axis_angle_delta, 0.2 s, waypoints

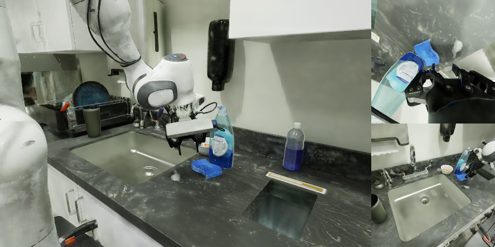R 507 -44 88, 32 10 -94, -62 78 -13, 60. Camera -107 -454 405, 79 54 -28, 56 -83 -1

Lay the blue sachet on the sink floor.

position: -1.3 -5.9 -1.6; rotation: 0.86 -0.31 0.40 5.3; gripper: 8.9
